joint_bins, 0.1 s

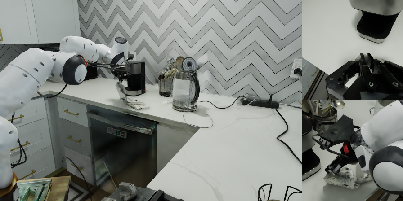R joints 53 51 12 -51 14 135 161, 810 -413 148, 63 1 -78, -27 -94 -23, 9. Camera -572 -381 435, 94 -17 -30, -17 -98 0

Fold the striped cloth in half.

128 128 128 128 128 128 128 0
